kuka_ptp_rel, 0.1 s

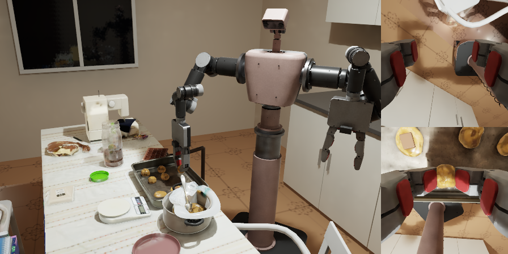R joints -59 79 -140 103 33 -113 -92, 377 -330 70, -1 0 -100, -54 -84 0, 20. L joints -149 -74 115 -114 -73 148 -71, 339 417 290, -1 -1 -100, -3 -100 1, 106. Torso joints 118. Base. Camera 1686 563 885, -79 -51 -34, -54 84 0

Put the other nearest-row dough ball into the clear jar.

R: PTP_REL {A1 0.82, A2 0.00, A3 0.65, A4 0.67, A5 1.06, A6 -1.39, A7 0.09}
R: GRIP(19.1)
